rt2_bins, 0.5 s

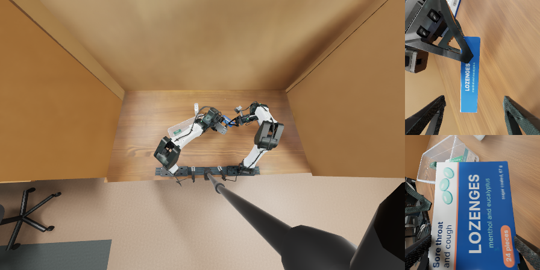R 347 -187 127, 0 81 -58, 53 -49 -69, 74. L 334 -102 171, 36 -66 -66, -55 42 -72, 64. Camera -19 43 922, 32 -1 -95, -1 -100 0

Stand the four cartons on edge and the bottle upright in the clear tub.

0 128 128 128 129 129 127 81 136 118 119 136 126 127 78
